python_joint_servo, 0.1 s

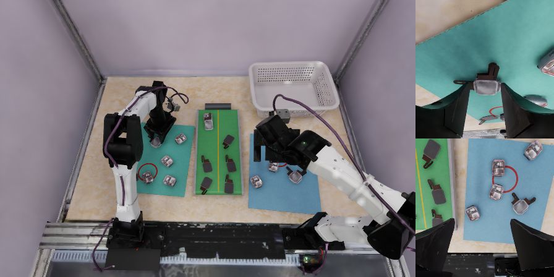R joints 43 70 66 -56 25 35, 238 -161 184, 59 -1 -80, 0 -100 1, 87. L joints -7 127 101 -62 -1 22, 399 269 22, 2 1 -100, -49 -87 -1, 45. Camera -157 25 954, 51 3 -86, 1 -100 -3
right.servo_j([0.746, 1.229, 1.154, -0.983, 0.441, 0.618])
right.gripper.move(0.087)
left.servo_j([-0.120, 2.224, 1.761, -1.083, -0.011, 0.379])
left.gripper.move(0.045)

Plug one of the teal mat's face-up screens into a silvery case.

left.gripper.move(0.035)
